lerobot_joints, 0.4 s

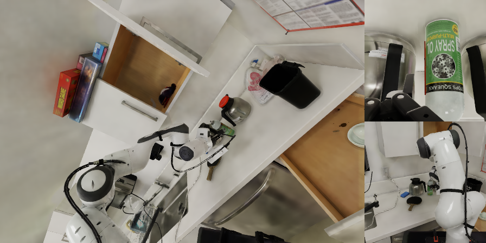R joints 34 28 -29 -119 134 158 -132, 674 50 141, 72 22 -66, -29 96 0, 76. Camera 139 -569 599, 61 75 -24, 23 -46 -86
{"j1.pos": 34.3, "j2.pos": 28.4, "j3.pos": -29.5, "j4.pos": -118.9, "j5.pos": 133.7, "j6.pos": 157.9, "j7.pos": -132.1, "grip.pos": 87}

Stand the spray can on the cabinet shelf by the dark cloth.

{"j1.pos": 32.2, "j2.pos": 33.3, "j3.pos": -28.8, "j4.pos": -112.9, "j5.pos": 131.0, "j6.pos": 153.3, "j7.pos": -130.5, "grip.pos": 87}
